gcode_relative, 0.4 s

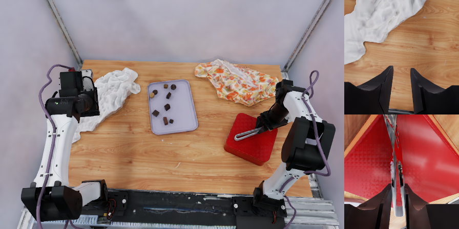R 300 -335 89, 1 1 -100, -93 -36 -1, 17. L 287 334 239, 64 7 -77, 12 -99 0, 23. Camera -168 14 976, 51 3 -86, 4 -100 -1

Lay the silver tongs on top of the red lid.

T1 G91 G1 X-0.1 Y-0.1 Z0.4 A0.0 B0.0 C0.0 S0.0
T2 G91 G1 X0.0 Y0.0 Z0.0 A0.0 B0.0 C0.0 S22.5
